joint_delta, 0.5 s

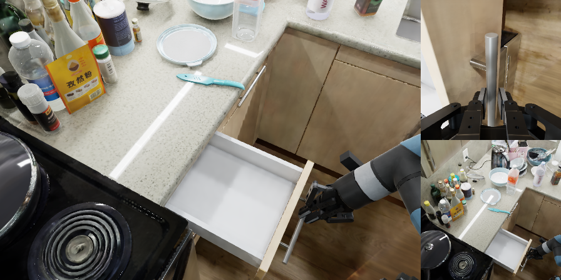R joints -214 -58 152 -177 -54 21, 380 83 -73, 24 55 -80, -77 -39 -50, 16. Camera 277 438 651, 47 -32 -82, -57 -82 0

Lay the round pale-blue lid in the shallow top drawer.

R462398508617490456499
